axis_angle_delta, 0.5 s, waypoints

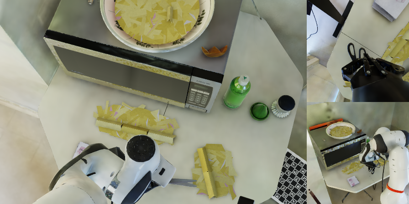R 513 -109 66, -1 -1 -100, 83 56 -2, 7. Camera 372 -212 1218, 31 14 -94, 38 -92 -2

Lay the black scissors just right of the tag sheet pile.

position: -2.9 2.6 0.0; rotation: 0.02 0.00 1.00 33.1; gripper: 0.0
